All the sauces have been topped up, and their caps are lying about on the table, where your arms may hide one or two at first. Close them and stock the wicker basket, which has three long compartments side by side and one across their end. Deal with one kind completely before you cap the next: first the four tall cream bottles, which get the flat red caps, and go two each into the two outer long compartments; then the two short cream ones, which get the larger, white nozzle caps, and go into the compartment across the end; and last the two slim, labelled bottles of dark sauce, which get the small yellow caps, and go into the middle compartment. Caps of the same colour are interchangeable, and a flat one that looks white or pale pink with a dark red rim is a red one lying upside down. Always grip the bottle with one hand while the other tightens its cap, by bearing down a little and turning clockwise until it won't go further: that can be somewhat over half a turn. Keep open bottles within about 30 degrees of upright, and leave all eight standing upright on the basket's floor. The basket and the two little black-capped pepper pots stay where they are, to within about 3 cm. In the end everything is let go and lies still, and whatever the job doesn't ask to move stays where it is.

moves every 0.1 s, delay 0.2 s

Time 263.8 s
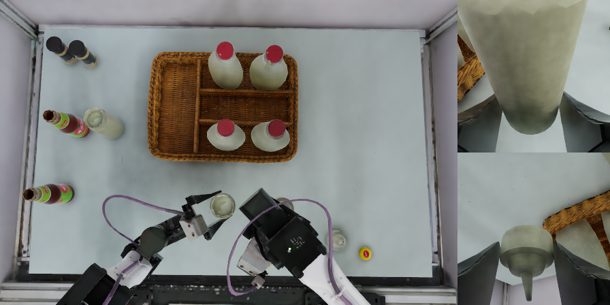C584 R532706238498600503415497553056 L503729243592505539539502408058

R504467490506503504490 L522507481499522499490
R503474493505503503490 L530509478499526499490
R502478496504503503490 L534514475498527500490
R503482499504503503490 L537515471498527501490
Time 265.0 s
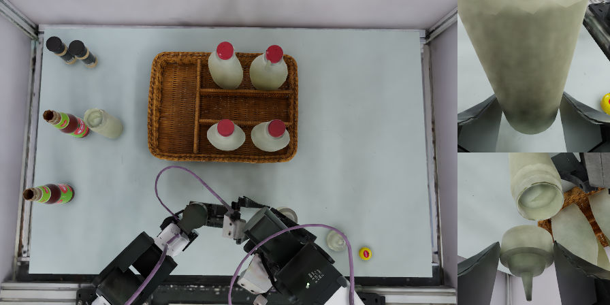C584 R531694235492599509417489555056 L530733232599500485485506401058

R499502501 L501522492496503505490
R499502501 L501516493497503503490
R499502501 L501513493497503503490
R499502501 L501513494497503503490
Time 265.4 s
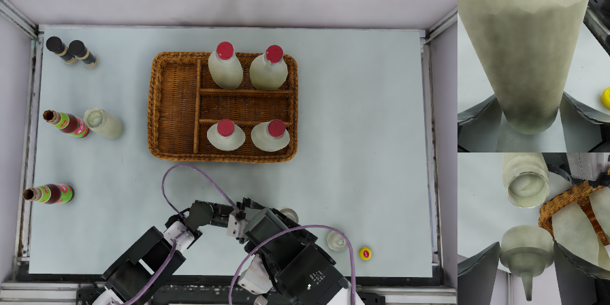C584 R532694235493599509417489555056 L530739231599503483483503401058

R499502501 L500514493497502503490
R499502501 L500514493497502503490
R499502501 L499511493497502503490
R499502501 L499509493497502503490
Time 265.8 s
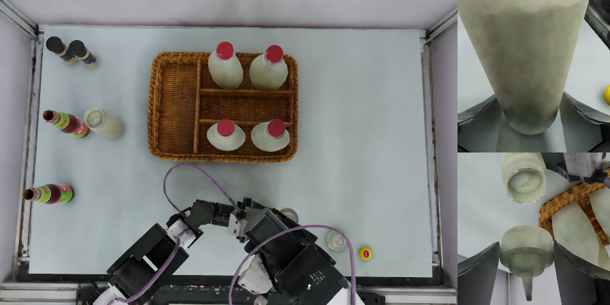C584 R532694235493599509417489555056 L531742231598503482482502402058

R499502501 L500505494498502502490
R499502501 L500505494498502502490
R499502501 L500506494497502503490
R499502500 L500506494497502503490
